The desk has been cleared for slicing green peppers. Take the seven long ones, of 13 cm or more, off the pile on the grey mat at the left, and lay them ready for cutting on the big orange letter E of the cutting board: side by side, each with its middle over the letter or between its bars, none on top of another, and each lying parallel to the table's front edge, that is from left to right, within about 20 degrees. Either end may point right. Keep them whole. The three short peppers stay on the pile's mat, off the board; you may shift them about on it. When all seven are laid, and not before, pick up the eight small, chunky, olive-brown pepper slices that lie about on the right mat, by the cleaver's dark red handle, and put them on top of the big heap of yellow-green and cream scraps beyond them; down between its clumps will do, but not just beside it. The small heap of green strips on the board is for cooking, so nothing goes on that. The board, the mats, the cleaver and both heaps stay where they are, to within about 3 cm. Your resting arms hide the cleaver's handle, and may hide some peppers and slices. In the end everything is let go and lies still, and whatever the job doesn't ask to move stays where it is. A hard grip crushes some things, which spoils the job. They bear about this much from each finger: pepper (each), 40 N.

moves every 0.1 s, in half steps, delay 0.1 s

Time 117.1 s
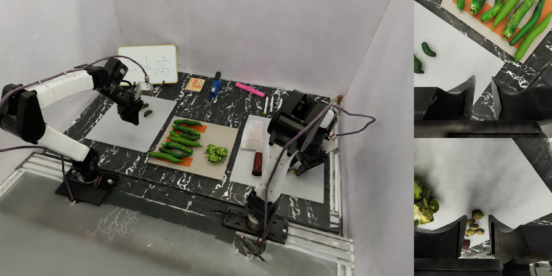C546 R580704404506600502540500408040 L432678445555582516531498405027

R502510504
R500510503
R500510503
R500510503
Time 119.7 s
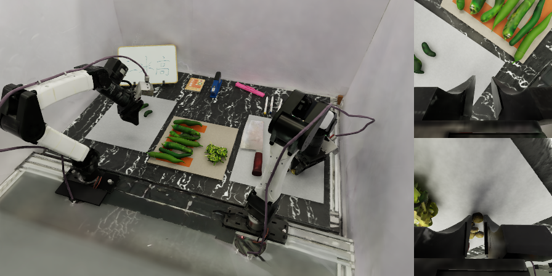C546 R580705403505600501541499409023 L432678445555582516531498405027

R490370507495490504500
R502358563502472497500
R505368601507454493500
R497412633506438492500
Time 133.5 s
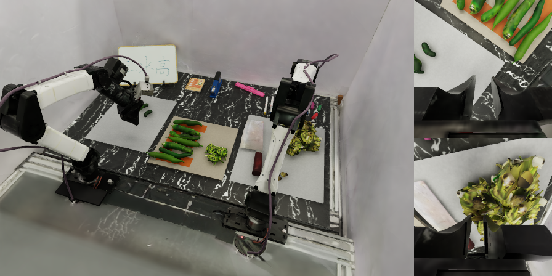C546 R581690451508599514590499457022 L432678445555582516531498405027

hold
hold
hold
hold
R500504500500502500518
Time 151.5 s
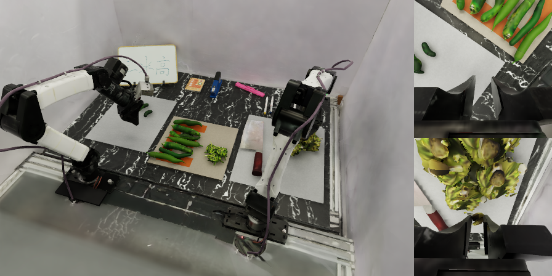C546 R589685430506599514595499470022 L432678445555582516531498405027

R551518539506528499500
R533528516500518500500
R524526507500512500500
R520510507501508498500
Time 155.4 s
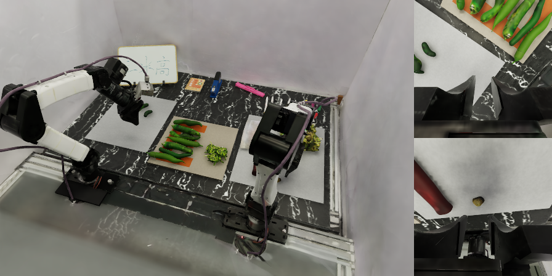C546 R563697396502600506590501457040 L432678445555582516531498405027

R499514502
R497512498
R496510495
R495510494
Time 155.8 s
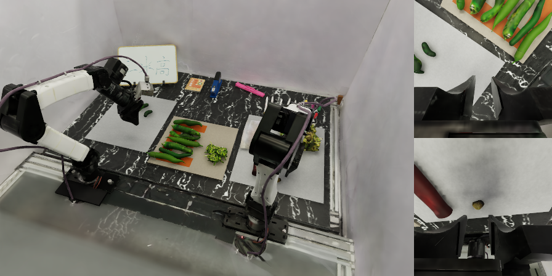C546 R563697396503600507590501457040 L432678445555582516531498405027

R495510494
R498506496
hold
hold
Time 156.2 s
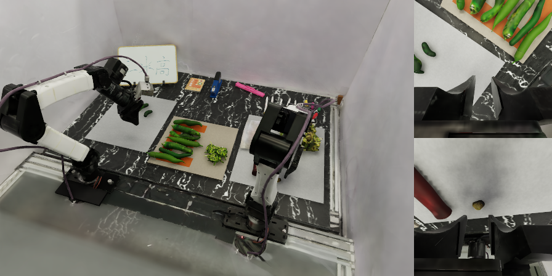C546 R563698396503600506590500457040 L432678445555582516531498405027

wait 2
R502514504
R505530511504500498500
R503542507
R502544504503500500500
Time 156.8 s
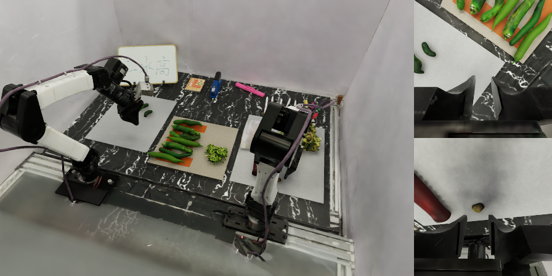C546 R563701396503600506590500457040 L432678445555582516531498405027

R502530504
R502520504502500501500
R502510504
R500504503
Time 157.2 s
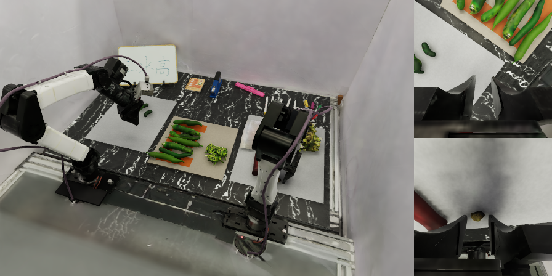C546 R563706396503600505590500457040 L432678445555582516531498405027

hold
hold
R499502502500500500495
R499502502500500500495
R499502502500500500494
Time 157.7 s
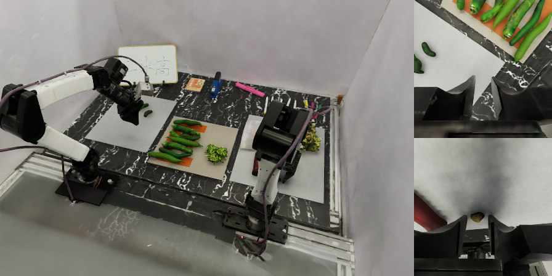C546 R563706396503600505590500456037 L432678445555582516531498405027

R499502502500500500494
R499502502500500500495
R499502502500500500494
R499502502500500500494
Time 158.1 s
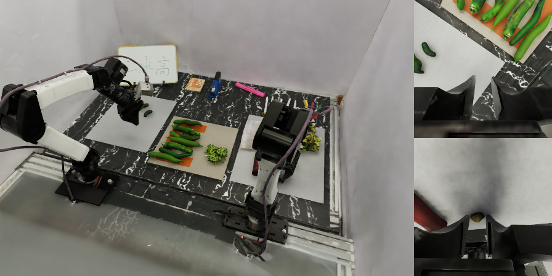C546 R563706396503600505590500456031 L432678445555582516531498405027

R499502502500500500495
R499502502502500501494
R499502502502500501494
R499502502500500500495
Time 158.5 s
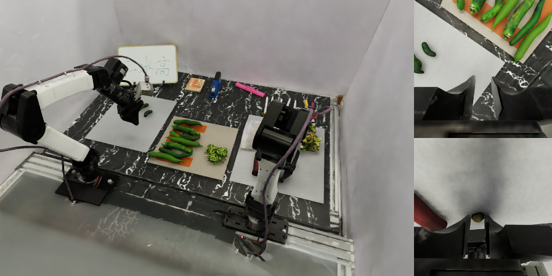C546 R563706396503600505590499456026 L432678445555582516531498405027

R500502500500500500495
R493482490495500504507
R486462478491500506500
R490420486491500506500
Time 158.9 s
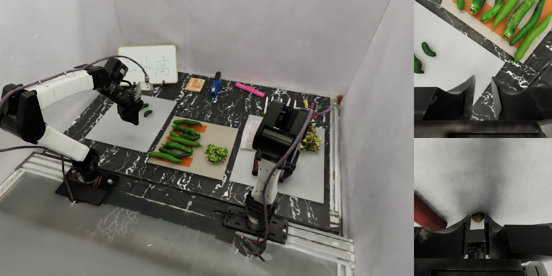C546 R563706395503600505590499456026 L432678445555582516531498405027

R497376500495500504500
R524360556507500497500
R539368591512500494500
R547414614510500497500
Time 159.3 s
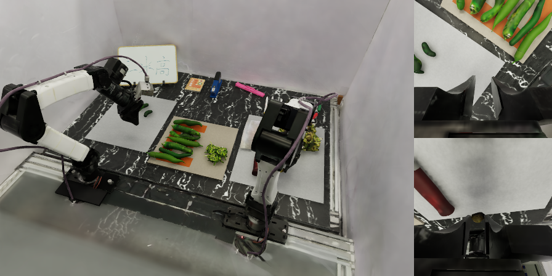C546 R567688403505600508590499456026 L432678445555582516531498405027

R550454626506500499500
R548482622502500501500
R548484619504500498500
R543480606507500497500
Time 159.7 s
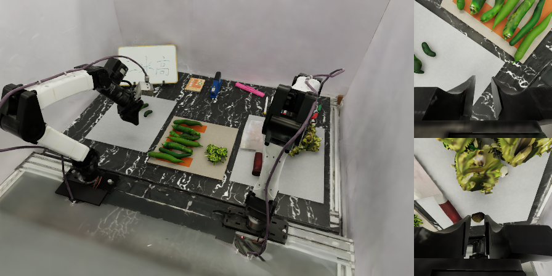C546 R576686424506599511590499457026 L432678445555582516531498405027

R539478594508500496500
R528494571507500497500
R523510558507500497500
R509520529503500500500
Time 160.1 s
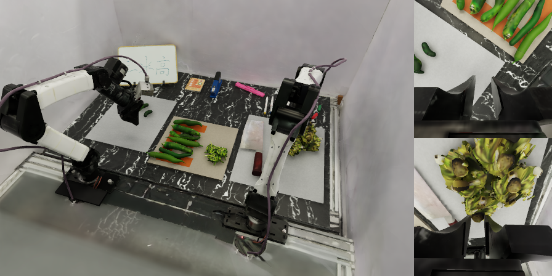C546 R581687437507599514590499457026 L432678445555582516531498405027

R505518518
R504502515
R501496508
R498492506
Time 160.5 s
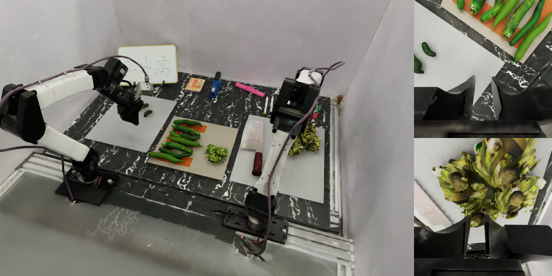C546 R582691439507599514590499456026 L432678445555582516531498405027

R498492503
R498490503
R497490500
R497490500
R499492502
R500492500
R500492500
R500492500
R500492500
R500492500
R500492500
R500492500
R500492500
R500492500
R500494500
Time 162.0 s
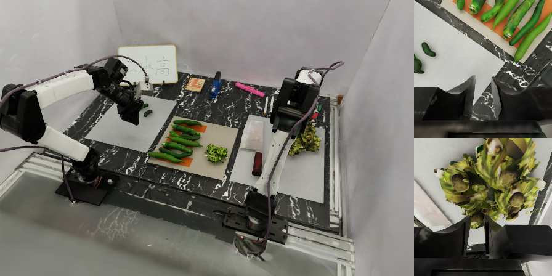C546 R582691439508599515590499457026 L432678445555582516531498405027

R500496500
hold
hold
hold
R502500501499500502514
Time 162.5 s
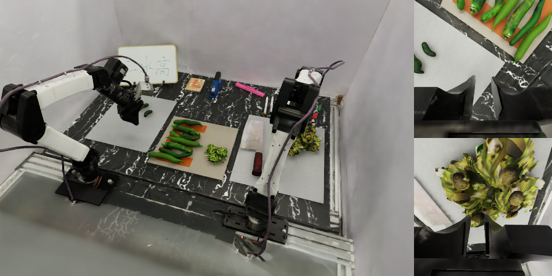C546 R582690439508599515590499457026 L432678445555582516531498405027

R502500501499500502510
R502500501500500500507
hold
hold
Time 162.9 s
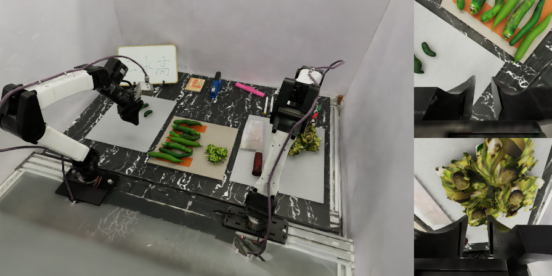C546 R582690439508599515590499457036 L432678445555582516531498405027

hold
R502484504
R504466505
R495436489520502489500
R484420467535504481500
R460434421549504476500
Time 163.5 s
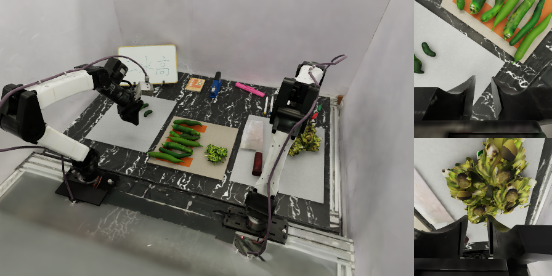C546 R581684438510598520590499456036 L432678445555582516531498405027

R454440406561506469500
R458466414558506470500
R465488431547506475500
R482504463532504483500
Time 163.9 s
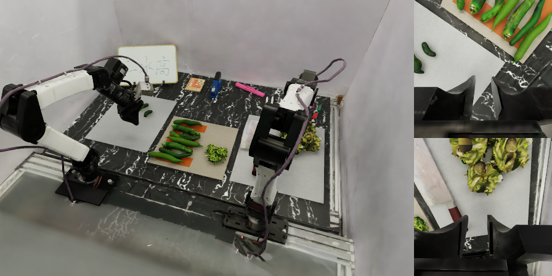C546 R571675418523587544589500454036 L432678445555582516531498405027

R490514476518502488500
R499514494510502493500
R505514503505502493500
R509512509
